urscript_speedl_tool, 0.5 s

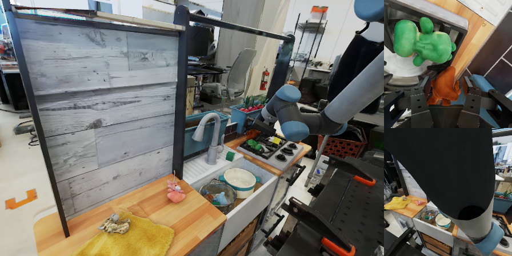R 323 367 809, -13 83 54, -89 -34 31, 49. Camera 429, 3 40 91, 100 -9 0

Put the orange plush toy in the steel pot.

speedl(in_tool([0.001, -0.001, -0.002, -0.01, 0.00, 0.00]), a=5)
rq_move(255)
